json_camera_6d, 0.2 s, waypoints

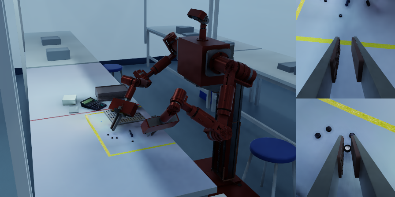R -199 165 1884, -41 86 -31, -82 -19 55, 9. L 10 173 1631, -34 45 83, 88 -16 45, 15. Camera 839, 0 -94 -34
{"right": {"position": [-0.199, 0.165, 1.884], "rotation": [-0.411, -0.472, -0.780, -0.816, -0.190, 0.546], "gripper": 0.009}, "left": {"position": [0.010, 0.173, 1.631], "rotation": [-0.331, -0.878, 0.345, 0.881, -0.158, 0.446], "gripper": 0.015}}

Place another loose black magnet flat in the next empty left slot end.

{"right": {"position": [-0.206, 0.155, 1.911], "rotation": [-0.415, -0.487, -0.768, -0.811, -0.184, 0.555], "gripper": 0.002}, "left": {"position": [0.010, 0.173, 1.631], "rotation": [-0.332, -0.878, 0.345, 0.881, -0.158, 0.445], "gripper": 0.015}}
